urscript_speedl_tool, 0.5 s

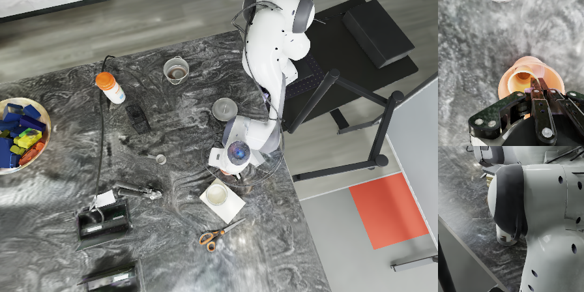R 44 1095 237, -4 100 8, 52 9 -85, 4. Camera 1160, 0 96 29, 100 0 0

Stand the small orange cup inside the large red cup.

speedl(in_tool([0.000, 0.000, 0.001, 0.00, 0.00, 0.00]), a=5)
rq_move(255)
